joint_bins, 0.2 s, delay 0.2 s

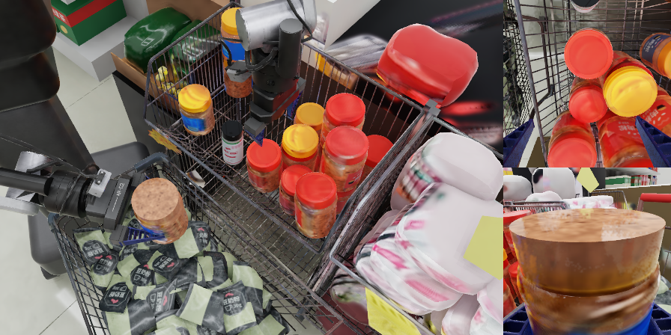R joints -18 -5 62 -72 -27 -14 -104, 291 238 227, 50 87 -4, 86 -50 -5, 86. L joints -16 120 -58 -112 108 34 -121, 190 514 273, -3 2 -100, -50 87 3, 102. Camera 700 262 1001, -50 19 -84, 35 94 1

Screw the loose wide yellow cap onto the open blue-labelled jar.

128 128 128 128 128 128 128 111 132 121 113 138 141 99 138 255
